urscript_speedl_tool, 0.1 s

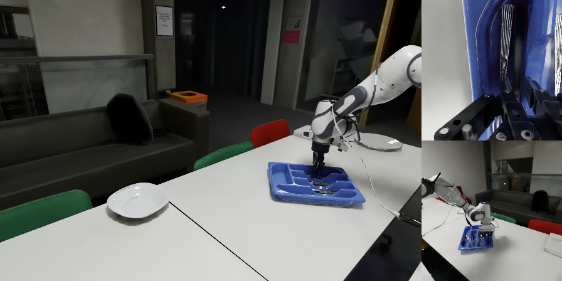R 502 587 1111, 0 100 -1, -15 -1 -99, 20. Camera 615, 1 37 93, 100 -3 0

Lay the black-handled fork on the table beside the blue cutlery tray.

speedl(in_tool([-0.002, -0.002, 0.016, 0.00, 0.00, 0.00]), a=5)
rq_move(195)
